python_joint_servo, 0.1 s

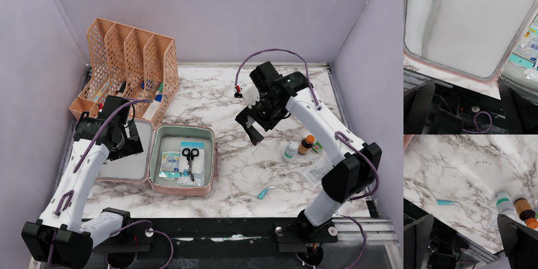R joints 28 96 97 -77 -4 -18, 278 -151 207, 17 18 -97, 73 -69 0, 86. L joints -13 65 67 -73 -15 -28, 200 295 198, 36 20 -91, 34 -94 -6, 88. Camera -172 50 968, 50 -1 -87, -1 -100 1
right.servo_j([0.490, 1.680, 1.690, -1.338, -0.067, -0.319])
right.gripper.move(0.086)
left.servo_j([-0.218, 1.126, 1.174, -1.275, -0.260, -0.494])
left.gripper.move(0.088)

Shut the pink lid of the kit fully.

left.servo_j([-0.015, 1.057, 1.091, -1.215, -0.056, -0.470])
left.gripper.move(0.089)
